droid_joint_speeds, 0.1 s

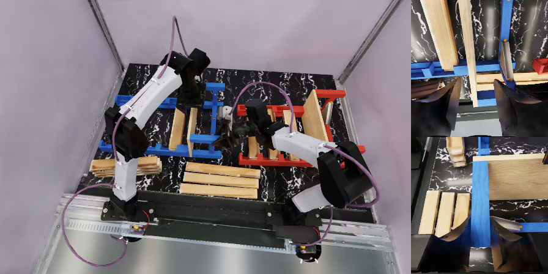R joints 32 83 45 3 -52 -26, 239 -14 144, 2 94 -35, 100 -3 -3, 24. L joints -35 118 124 -82 -4 -29, 333 72 195, 25 -8 -97, -10 -99 6, 45. Camera -193 -1 899, 51 3 -86, 3 -100 -1

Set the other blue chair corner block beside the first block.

[0.00, 0.00, 0.00, 0.00, 0.00, 0.00, 1.00, -0.25, 0.43, 0.52, -0.23, 0.06, -0.25, 0.47]
